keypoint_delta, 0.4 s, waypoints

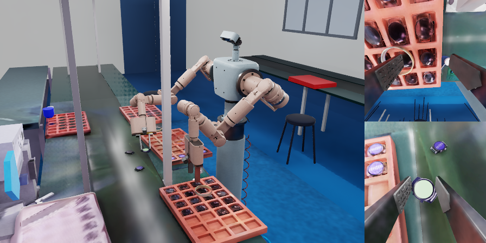R -217 796 1731, 13 77 -62, -98 0 -21, 41. L 57 770 1363, 2 100 -1, -31 1 95, 82. Camera 851, 0 34 94, 100 0 0

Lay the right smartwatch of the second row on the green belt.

R462528479458500485480500510 L500500500
